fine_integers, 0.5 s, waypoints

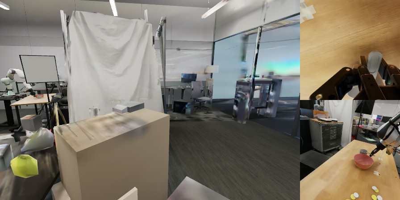R 649 -217 57, 41 1 -91, 0 100 1, 20. Camera 2899 -3476 615, 7 98 -20, 100 -7 0
64945,-21683,5710,63,27161,130,1973

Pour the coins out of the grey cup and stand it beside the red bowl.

65050,-22410,4762,-102,27058,-16,4209
